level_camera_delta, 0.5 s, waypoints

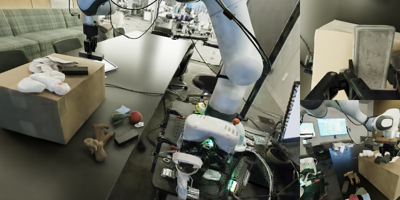R -283 325 901, -2 100 0, -4 0 -100, 53. Camera 666, 8 53 84, 99 -15 0

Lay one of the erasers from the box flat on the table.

R587545283499515498460
